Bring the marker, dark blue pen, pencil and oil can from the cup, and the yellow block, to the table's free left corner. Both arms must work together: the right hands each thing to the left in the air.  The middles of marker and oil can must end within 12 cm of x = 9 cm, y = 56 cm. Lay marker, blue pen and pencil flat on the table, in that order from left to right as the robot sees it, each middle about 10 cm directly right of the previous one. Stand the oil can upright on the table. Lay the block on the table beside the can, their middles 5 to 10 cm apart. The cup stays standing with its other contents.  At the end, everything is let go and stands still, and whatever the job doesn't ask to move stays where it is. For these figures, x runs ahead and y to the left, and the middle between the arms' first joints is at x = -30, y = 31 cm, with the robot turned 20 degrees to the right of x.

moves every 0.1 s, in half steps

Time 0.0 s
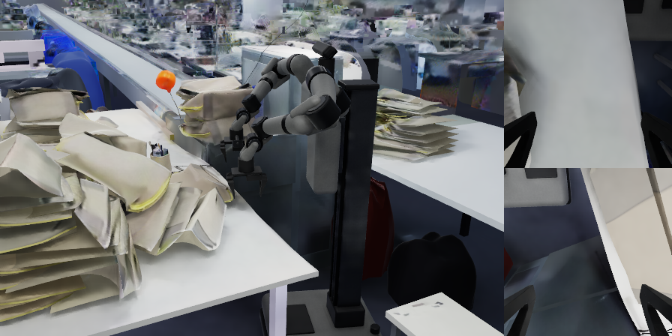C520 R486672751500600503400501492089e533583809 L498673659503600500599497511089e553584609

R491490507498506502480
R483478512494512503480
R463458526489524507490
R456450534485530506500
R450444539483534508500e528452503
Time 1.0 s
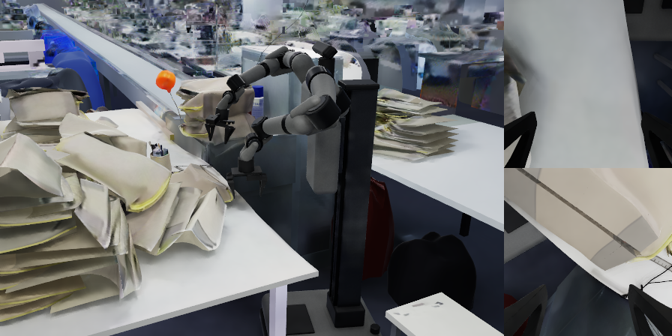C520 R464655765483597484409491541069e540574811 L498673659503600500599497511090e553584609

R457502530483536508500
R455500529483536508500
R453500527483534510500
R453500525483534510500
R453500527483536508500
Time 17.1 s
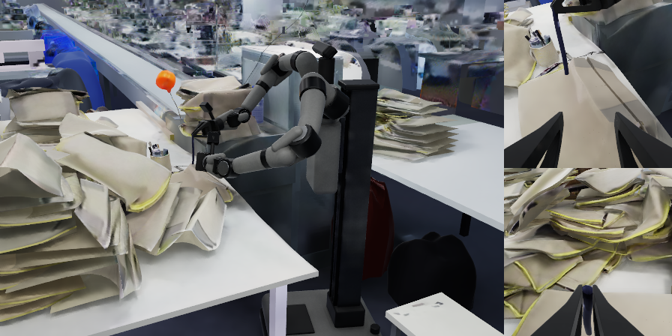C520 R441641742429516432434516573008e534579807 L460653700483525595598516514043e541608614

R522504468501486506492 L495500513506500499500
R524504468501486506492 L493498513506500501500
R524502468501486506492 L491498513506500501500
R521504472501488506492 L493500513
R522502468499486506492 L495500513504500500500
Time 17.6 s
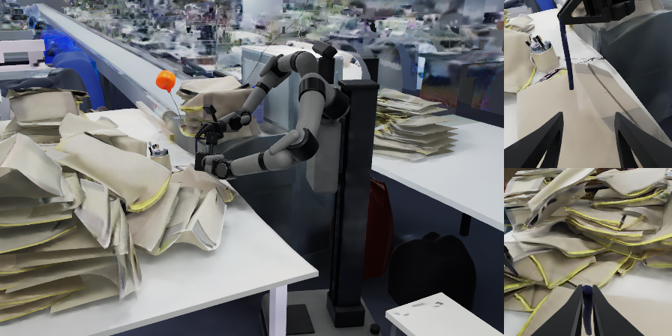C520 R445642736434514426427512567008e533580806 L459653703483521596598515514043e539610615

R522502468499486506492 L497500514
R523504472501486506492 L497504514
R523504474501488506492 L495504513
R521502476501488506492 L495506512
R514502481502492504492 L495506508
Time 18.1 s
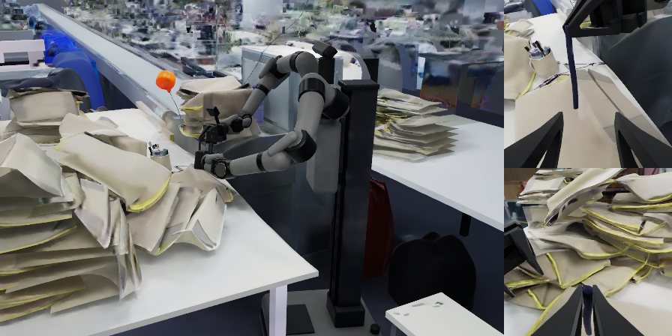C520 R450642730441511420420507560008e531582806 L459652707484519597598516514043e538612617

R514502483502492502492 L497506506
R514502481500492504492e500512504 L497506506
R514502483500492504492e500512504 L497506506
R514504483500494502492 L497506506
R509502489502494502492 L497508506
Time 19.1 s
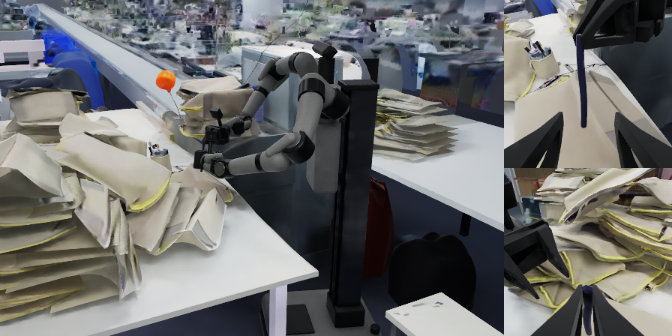C520 R454643724448510415415503553008e530584806 L458653709483519597598516514043e537613618

R507500493 L500506504
R507498493500496504492 L499506506
R507498491500496504492 L500506504
R507502489500494502492 L500506504
R509502489500496502492 L500508504
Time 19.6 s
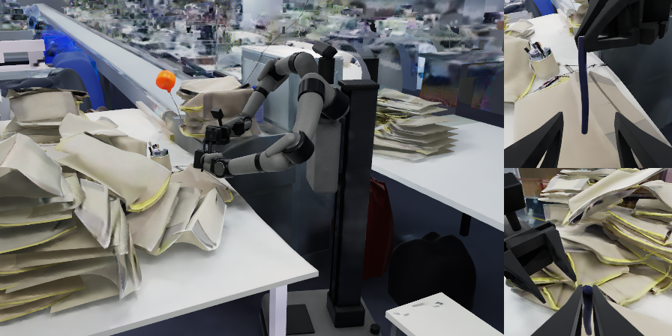C520 R455642722449509414414501551008e530584805 L458653710483519597598516514043e536614618

R509502489502494504492 L500508504
R509502489502494502492 L500508504
R505502494 L500508502
R504502496 L500508500
R504502498 L500506500
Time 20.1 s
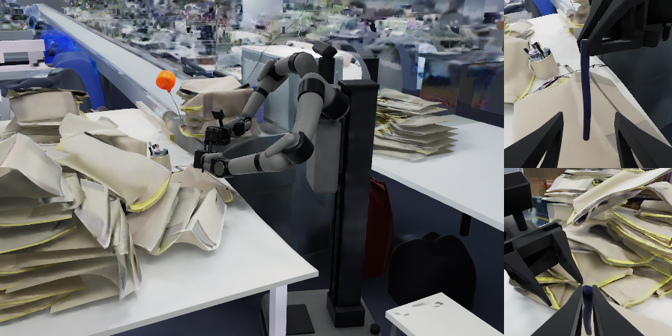C520 R456642721451509413413500549008e529584805 L457653711483519597598516514043e536614618

R504502498 L500506500
R504502498 L500504500
R504502498
R502502498
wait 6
L499502506500500500489
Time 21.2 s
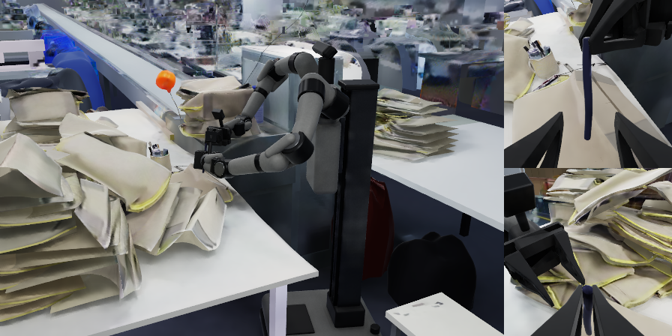C520 R457643721452509413412500548008e529584805 L457653711483519597598516514043e536614618

L499502512500500500489
L498502518500500500494
L496500520
L496500518
L496500516
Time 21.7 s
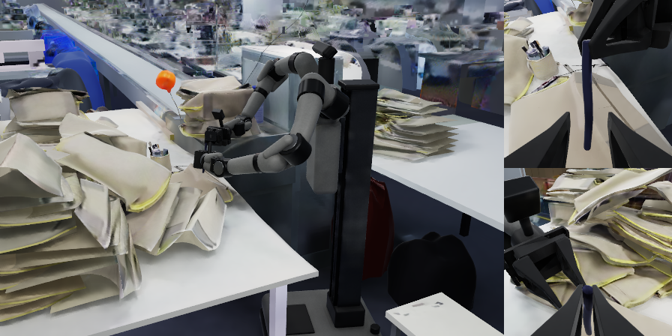C520 R457643721452509413412500548008e529584805 L457654715483520597598516514032e534616620

L497500514
L497498510
L499498508500500498500
L499500508
L499498510
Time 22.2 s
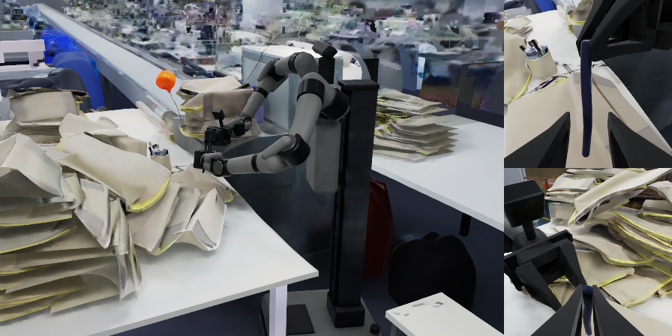C520 R457643721452509413412500548008e529584805 L457655717483520596598514514032e533616621

L497496512
L497498510
L497500510
L497500510
L497498510
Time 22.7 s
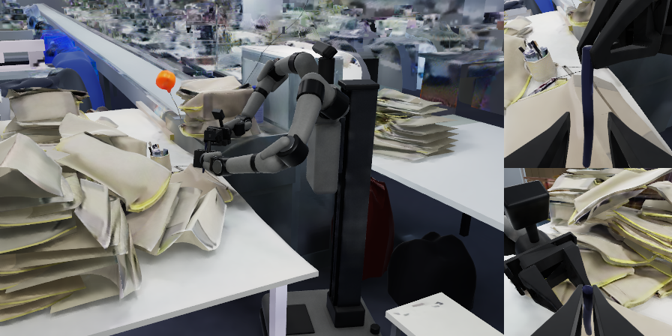C520 R457643721452509413412500548008e529584805 L456655719483520596598514515032e532617622

L497498510
L497498510
L497500510
L499498508
L500498504500500498469
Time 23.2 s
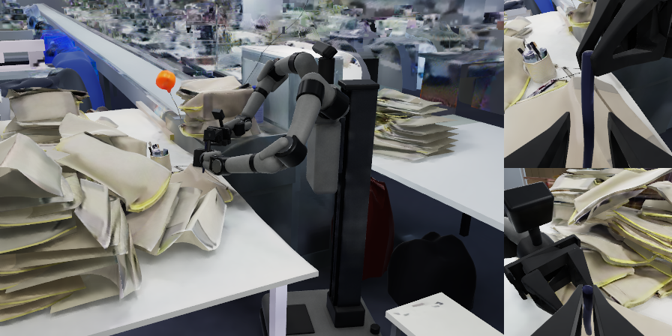C520 R457643721452509413412500548008e529584805 L456655721483520597598514515032e532618624

L500498500500502498469
L500496500500502500482
L500496502500502500493
L500496500500502500493
L500496500500502500493
hold
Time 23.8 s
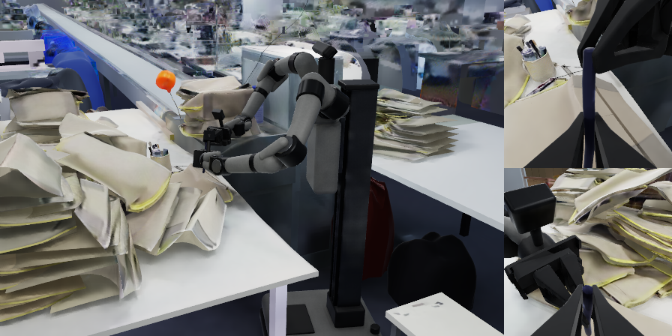C520 R457643721452509413412500548008e529584805 L455656721483521596598514514008e531618624

hold
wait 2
R500500500500502500530
R500500500500502500530
R500500502500500502524
R500502502500500500505
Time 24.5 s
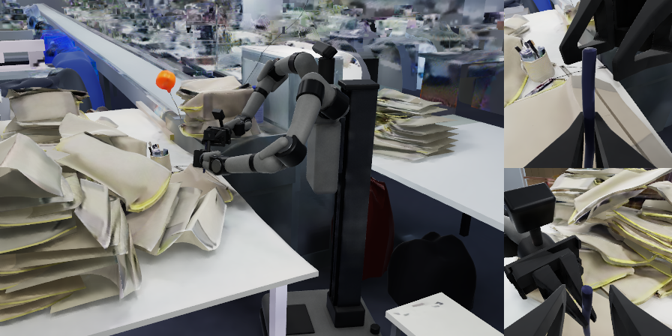C520 R457643721452509413412500548036e529584805 L456656721484521597598513513008e531618624

hold
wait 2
R503500510 L501498490
R506498523 L504496480
R503498530500502500500 L507496473
R496502534500506498500 L509498469498502502493
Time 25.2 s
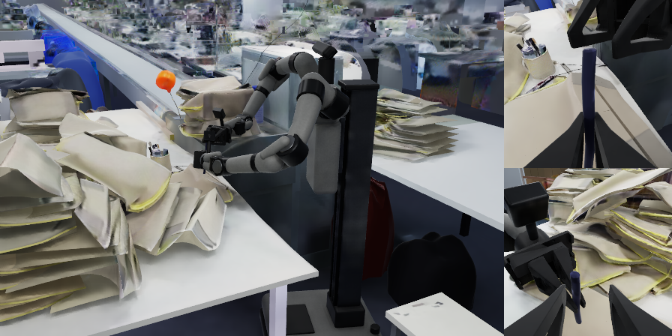C520 R457642724451509413413499549036e531583806 L456656719483521596598513514008e532617622

R495502532 L509496469496504504493
R496502534500504498500 L509496471496504504493
R495502526 L506494479
R491502523500506498500 L510500481494504503493
R488504523500508496500 L514502479491508505493
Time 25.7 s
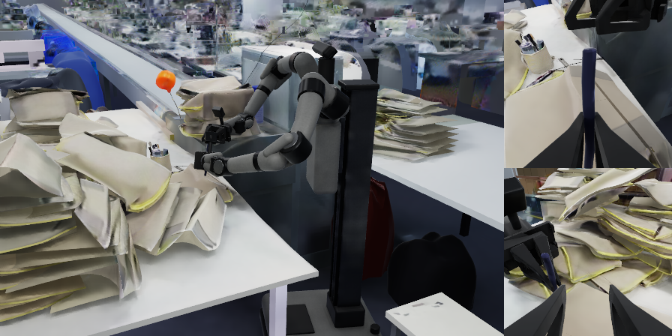C520 R455642730448510415415501553036e533582807 L458656713486524596598515511008e535614619

R483506528500512496500 L517504476489510507493
R481508530500512496500 L519510476487510507493
R481508530503512494500 L518510478487508505493
R481510530503512494500 L520508480489510507493
R479504530502512496500 L522510478487510507493
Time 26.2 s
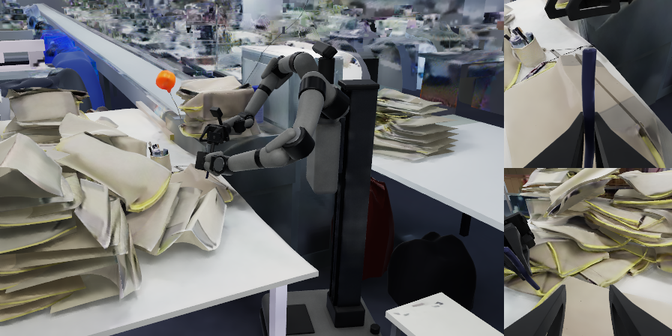C520 R452644736442513420419504559036e534582807 L462657707491533594598520503008e537610617

R477502530502512496500 L523512476487510507493
R476504532502512496500 L523512476485510506493
R477502530502512498500 L520512478487510505493
R477502530502512498500 L520510478487510505493
R476504532500512496500 L521512476487510507493
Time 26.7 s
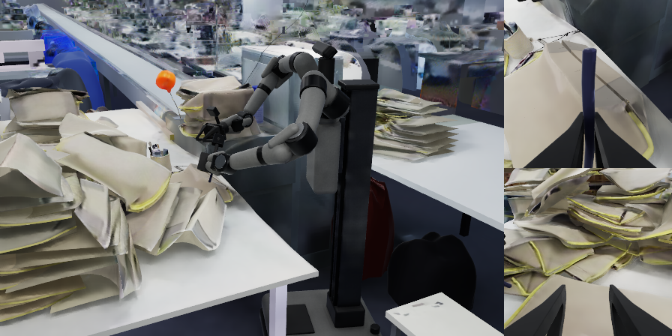C520 R447645741436515425425505566036e534581808 L466659702496542591597524493008e538606615

R476504534500514496500 L521512476487512507493
R478506532502514496500 L521512476487512507493
R481508528503512494500 L520510478487510505493
R479506530503512494500 L521512476485510504493
R478504532502512496500 L523510476487510507493
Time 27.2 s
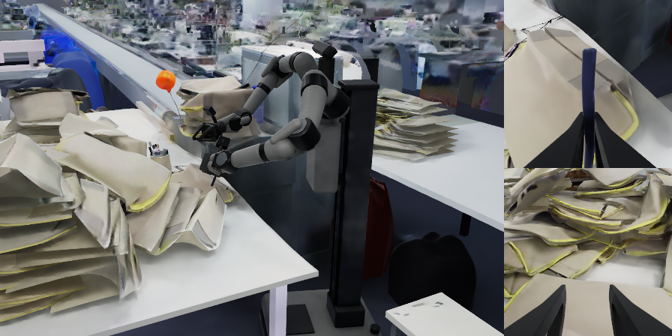C520 R443646747430518431431507572036e534581808 L470661697501551586595527483008e540602614

R478504532502512496500 L521510476487510507493
R476502532502512496500 L523514476485510504493
R479502530502512496500 L520512478487510505493
R479502530500512498500 L520510478487510505493
R478502532500512496500 L521512476487510507493
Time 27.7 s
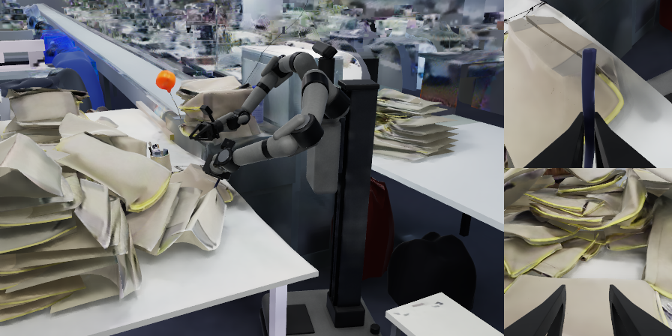C520 R438647753425521438438508578036e534581808 L473664691504559580592529474008e542599612

R476504532502512496500 L523510476487512507493
R481506530502512496500 L523510474487512505493
R479502528502512496500 L521510476487510505493
R479504526500512496500 L521512476487510505493
R479504528500512496500 L521512476487510505493
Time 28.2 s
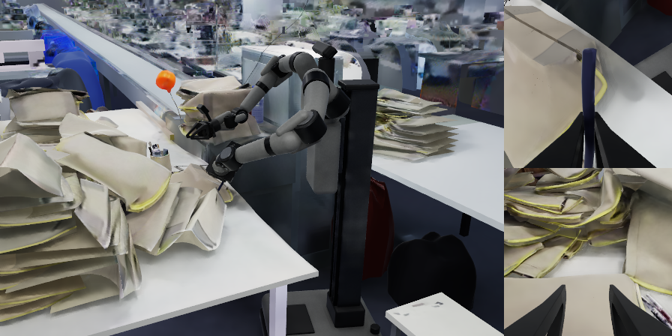C520 R434648760420524444445509583036e534581808 L477666687507566574589530465008e544596611

R479504528500512496500 L521512476485510506493
R481506526502512496500 L523510476485512506493
R481504526502510496500 L520508478487512505493
R479504524500510496500 L519510474487510505493
R479504526500512496500 L521512474487510505493
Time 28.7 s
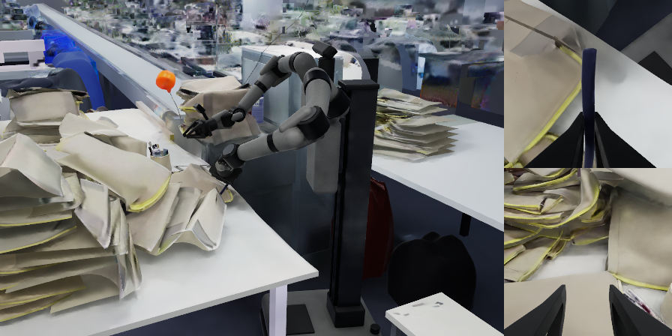C520 R430649766417526452452509587036e533581807 L481668681509574566584530455008e546593611

R479506526500512496500 L523512474487510505493
R481508526501512494500 L521510474485510504493
R481506526500510496500 L521510476487510505493
R481504524502510496500 L521510476487510505493
R481506526502512496500 L521512476487510505493
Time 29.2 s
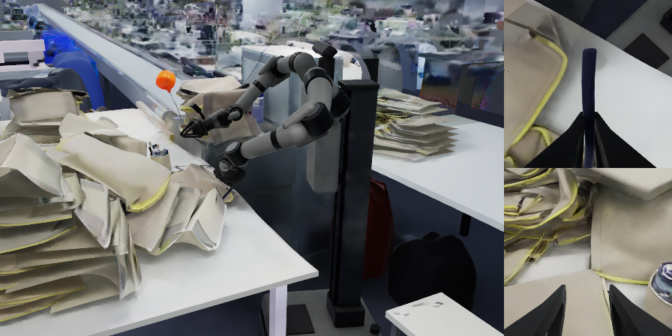C520 R425650773413530460461510592036e532582807 L485671675510582557579528446008e549589610

R481506526500512496500e498510504 L523510476487512507493
R479502526500510496500e498510504 L521510474485512506493
R485508527501510494500 L519510476487510505493
R487512529503512494500 L519510476487510505493
R485512531503512494500 L521510474487510505493
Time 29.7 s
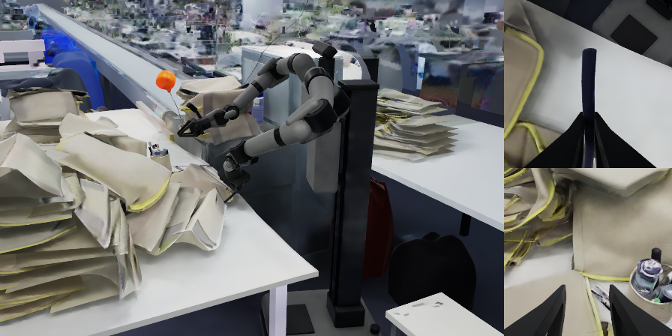C520 R421651778411533467469510595036e531583807 L489673670510587548574525438008e551587609

R481506524500512496500 L521510474487510505493
R479504524500512496500 L519510476487510505493
R481506524500510496500 L518510478487510505493
R481506524500510496500 L518512478487510505493
R483508524500512496500 L516514478487510505493
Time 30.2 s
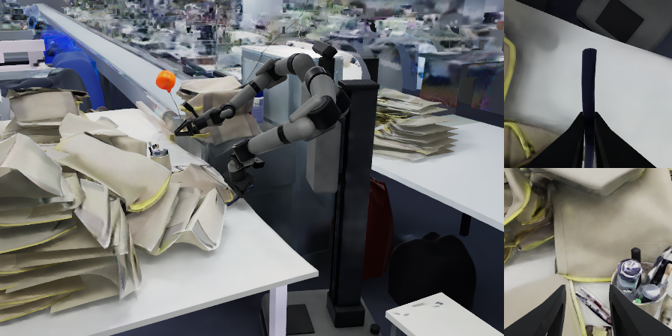C520 R416651785410535476478510597036e529584806 L493675664510592537568521429008e554584609

R481508524500512496500 L516516478487510505493
R481508524501510494500 L516516478487510507493
R483506524501510494500 L514516479487510505493
R483504524500512496500 L512516479489510505493
R481504524500512496500 L510518481489510505493
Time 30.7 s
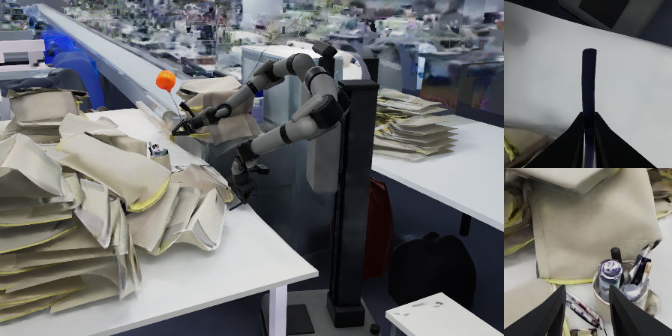C520 R412652791409539485487510599036e526586805 L496679659509596526561516422008e555584609

R481506524500512496500 L512522481487510505493
R481508526500510496500 L512522481487510507493
R484508522500510496500 L512520483489508505493
R483506524500510496500 L512520481489508505493
R484506522501512494500 L510522479487508505493
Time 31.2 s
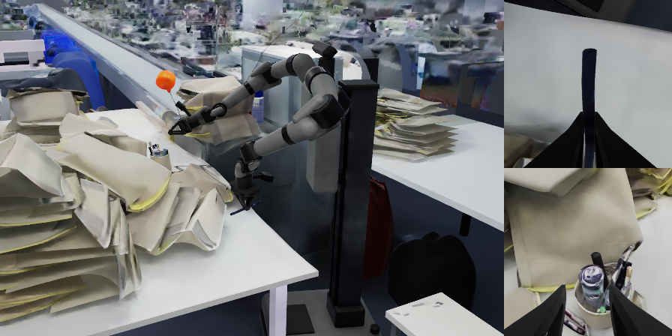C520 R407653797409541493496509600036e523588803 L497684655506599515554510416008e556584609

R483506524501512494500 L514524481489508505493
R482506522500510496500 L514522481489510505493
R482504522500510498500 L514522483489508505493
R484508522500510496500 L510520485489506505493
R486512521501510494500 L509520487494506503493
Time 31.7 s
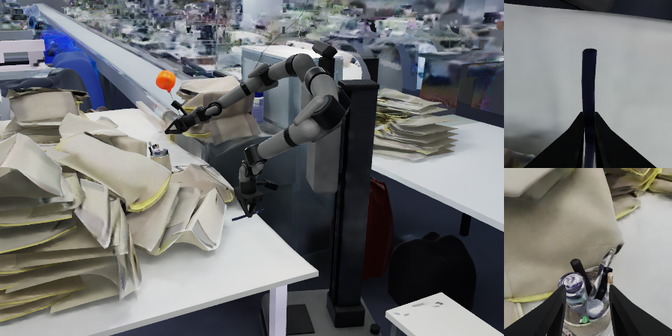C520 R403654803410544501505508600036e520589801 L499688650502600506548504412008e556584609

R486510519500510496500 L509520489494506501493
R486508517498508496500 L511520489494506501493
R488510515498508496500e482500482 L511518487494506501493
R489506513500508498500e484498480 L509516489496504502493
R490496501 L505510494
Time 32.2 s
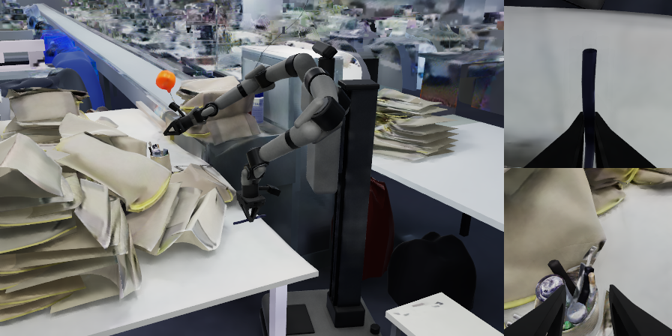C520 R401657808412547508512507599036e517591798 L500691648500600501545501411008e556585609

R488496497 L506512497
R490500503 L505514494
R489506505498502500500 L505516492
R490508501 L505516494498502500493
R492512497 L504514496
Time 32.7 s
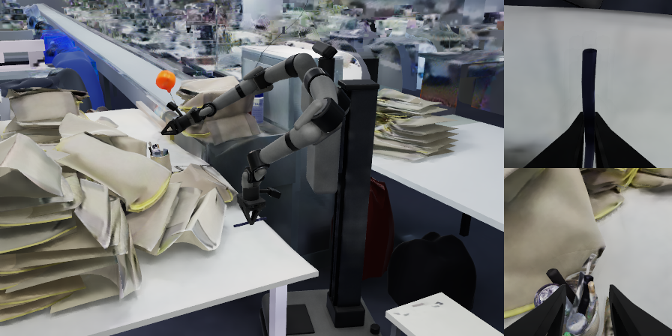C520 R398657808412546509514508599036e515592796 L501694647500600501544500410008e556586609

R494512497500500498500 L504512496
R496512500 L505512494
R494510499 L504512496
R494510501500502500500 L504514496
R496508500e491498487 L504510496
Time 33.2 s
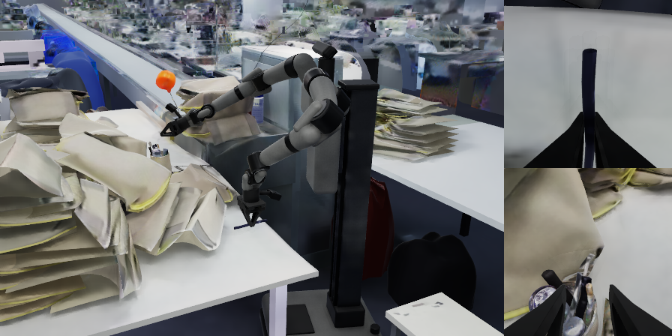C520 R397659809412547510515507599036e513594794 L501695647500600501544500410008e556587609

R496510496e492498485 L504510496
R494504495 L504510496
R490500495 L504512496
R492502497 L504512496
R492504497 L504512496
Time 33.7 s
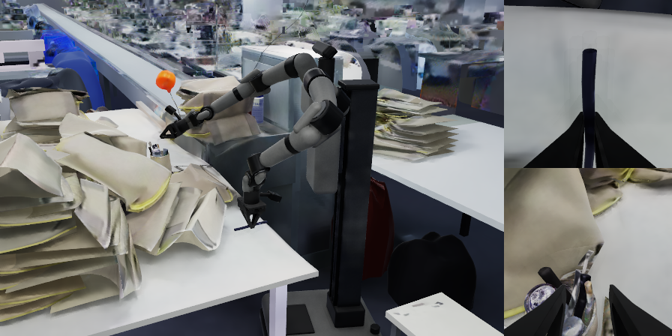C520 R396661809412547510515507599036e511595792 L501697647500600501544500410008e555588609

R494504495 L504510496
R496504496 L504506498
R498498498 L504504498
R498498498 L502504498
L502504500
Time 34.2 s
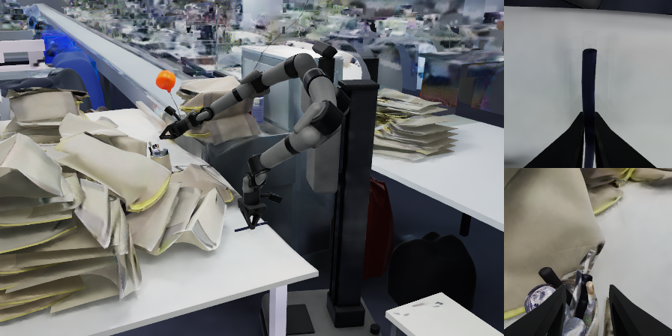C520 R396662809412547510515507599036e511595791 L502697646500600500544500410008e555588609

hold
hold
hold
hold
R496504502500500500482 L500500500498500502523
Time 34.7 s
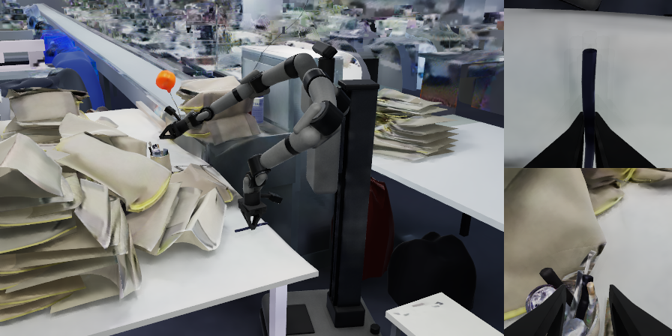C520 R396662809412547510515507599036e511595791 L502698646500600500544500410008e555588609

R494510501498500500482 L500500500498500502523
R490522501498500498490 L502494500500500500519
R488530499 L500486502
R490530495 L498486502
R495528491 L500478502
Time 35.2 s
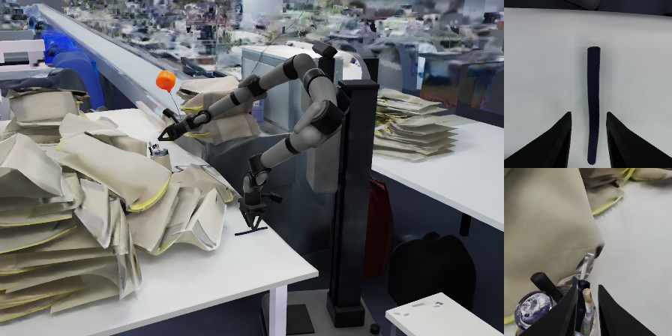C520 R393665810412546510515508599018e508599787 L502697646500600500544500410029e556588608

R494522495 L500470502
R494520499 L498464502
R494520497 L498468500
R499516494 L500478500
R501514492 L500480500
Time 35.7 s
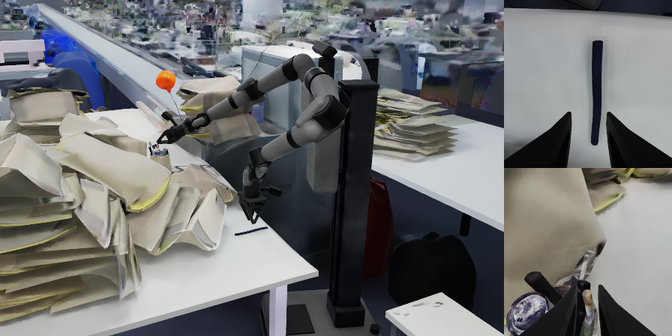C520 R392669810412547510515508599018e505602783 L501691647500600500544501410029e557584609

R500510496 L500478500
R498510496 L498474502
R500508498 L498476502
R500510498 L498478502
R500510498 L498480502
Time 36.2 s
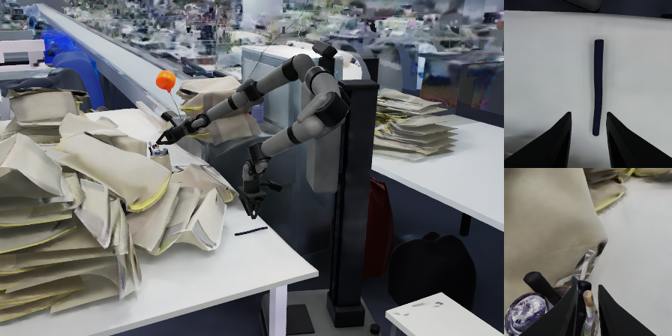C520 R391669809412546510515508599018e505603782 L501687648500600501544501410029e558582609

R500510498 L498482500
R500508496 L498482500
R502508496 L498484502
R502508498 L498484502
R502508498 L498484502
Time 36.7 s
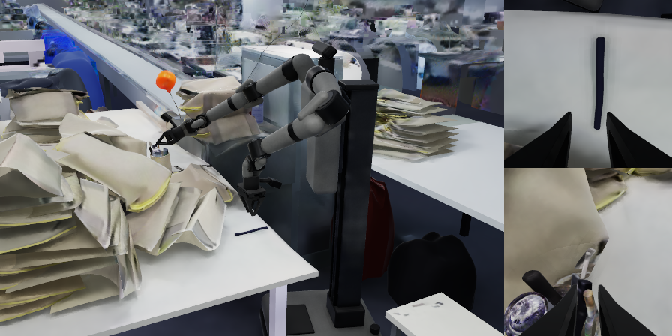C520 R391671809412547510515508599018e504603780 L501684649500600501544500410029e559580609

R500506498 L498484500
R498504498 L498484500
L500484500
R500506498 L498484502
R500504500 L498486502
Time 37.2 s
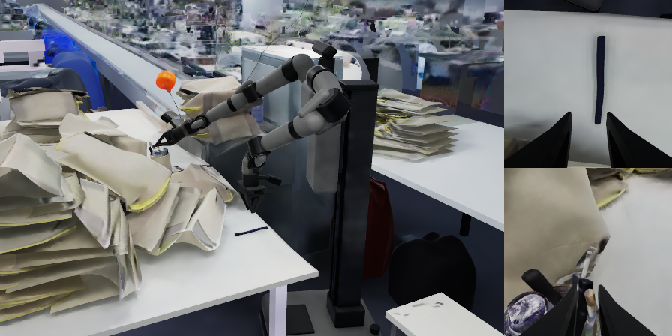C520 R391671809412547510515508599018e503604779 L501682649500600500544500410029e560579609

R500504500 L498484500
R500504500 L500484502
R500504498 L498488500
L498492500
L500494498
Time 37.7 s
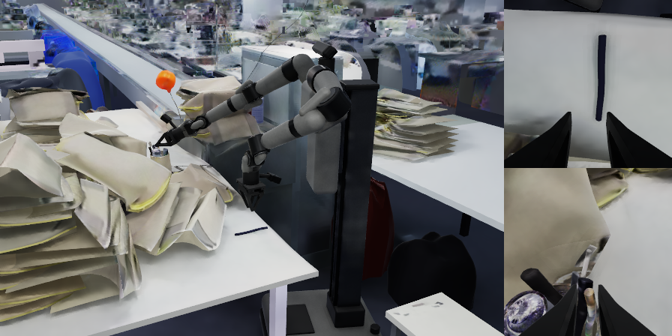C520 R391672809412547509515508599018e503604779 L501680649500600500544501410029e560578609

L500496498
L500496498
L500496500
L500496500
hold
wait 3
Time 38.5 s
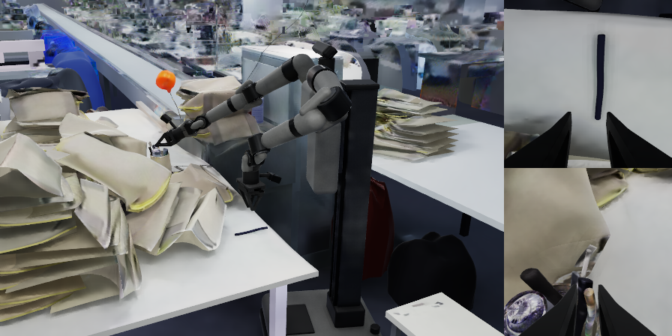C520 R391672809412547509515508599018e503604779 L501680649500600500544500410029e561578609

R500500500500498500482
R500500500500498500482
R502500500500500500493
R500500500500500500493
R500498502500500500493
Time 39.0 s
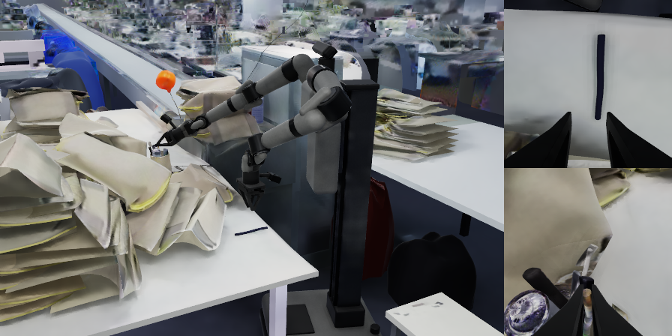C520 R391672809412547508514508599007e503604779 L501680649500600500544500410029e561578609

hold
hold
hold
hold
R498490500 L495498506502498498515
R496482500 L493496509506496497515
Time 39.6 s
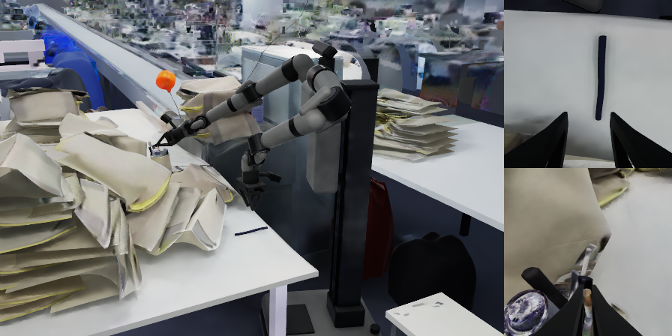C520 R391672809413548508514508599007e503604779 L501679650501600501545501411039e560578609

R496472504 L491494511508494497509
R493464507 L489496509508494497500
R491460509 L489498511508494497500
R491462507 L489498513510494497500
R494470503 L493500511508494497500
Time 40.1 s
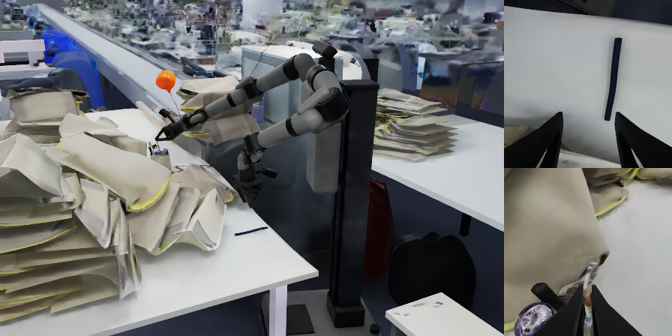C520 R389665809413548508514508599007e504600781 L498677652503600508549505413044e559579609

R496470504 L491498509506496497500
R495468506 L491498509506496497500
R495464508 L489498509508494497500
R493462507 L493500509508494497500
R493464505 L493500509506494497500
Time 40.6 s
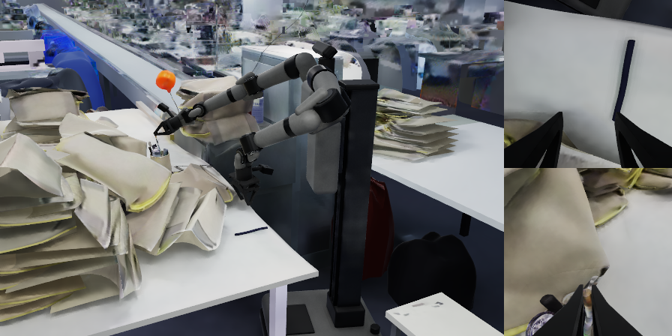C520 R388658810413548508514508599007e505596782 L496676655505599515553510416044e558579609

R493464505 L493500511508494497500
R495468506 L491500509506496497500
R498468504 L493502507506496497500
R500466502 L495502510506496497500
R500462504 L493502509506494497500
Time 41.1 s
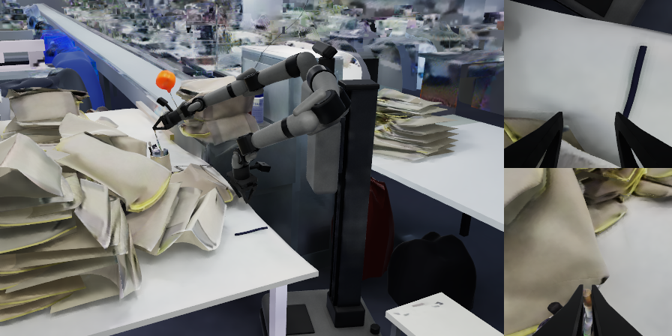C520 R388651809413548508513508599007e506592784 L495675657507598521557513419044e556580609

R500460504 L493500509506494497500
R501462506 L493500507506496497500
R502464504 L493502507506496497500
R500464504 L493502507506494497500
R500470504502500502493 L495502508506496497500
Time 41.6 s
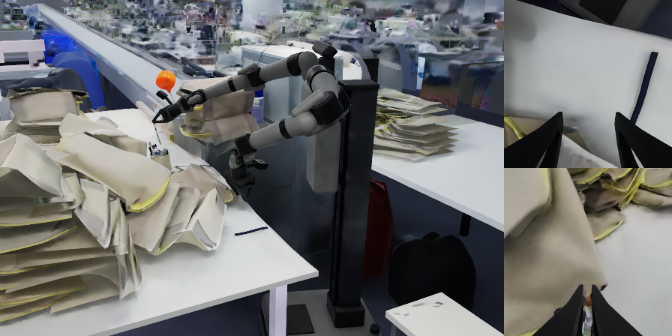C520 R388644809412548508513508599007e508588786 L493674659508596526560516422044e555581609

R507474495500496502493 L493500507506494497500
R513476489500494504493 L491500511509494495500
R513470491500496504493 L491500513509492495500
R513466495501496506493 L491500513509492495500
R513466493501496506493 L491498513509492495500
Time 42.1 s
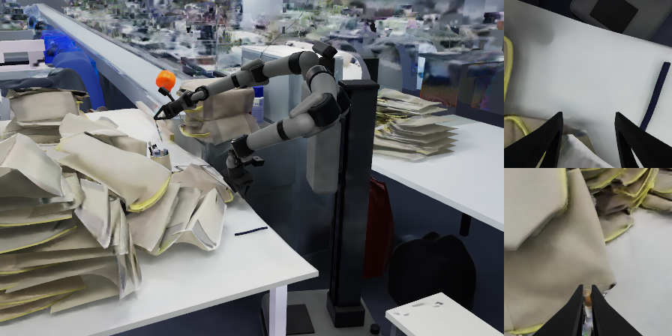C520 R391639805411546502507509599007e512584791 L491672663510594534565520426044e553583609

R515478490499494506493 L489498511511494495500
R515486488499494506493 L489500511511494495500
R518492484500492504493 L491500513509492495500
R518494480500492504493 L490500515509492495500
R516490482499492506493 L489498513509492495500
